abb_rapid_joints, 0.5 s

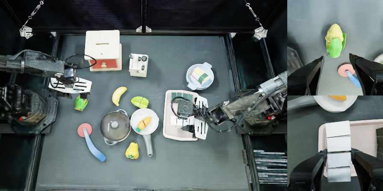R joints 21 -15 50 -29 30 53, -67 -152 91, 7 50 -87, 99 -16 -2, 37. L joints 11 -22 51 1 59 -74, 39 270 86, 1 0 -100, -11 -99 0, 46. Camera -303 7 900, 40 -1 -92, 0 -100 1
T_ROB_R: MoveAbsJ [20.6,-15.0,49.9,-29.2,30.2,53.3], vmax, fine, tool0;
T_ROB_R: g_MoveTo 37.4;
T_ROB_L: MoveAbsJ [10.8,-21.7,51.2,1.0,59.2,-73.6], vmax, fine, tool0;
T_ROB_L: g_MoveTo 46.5;

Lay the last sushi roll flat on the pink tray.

T_ROB_R: MoveAbsJ [21.7,-14.2,50.9,-30.7,30.1,54.2], vmax, fine, tool0;
T_ROB_R: g_MoveTo 26.1;
T_ROB_L: g_MoveTo 46.4;
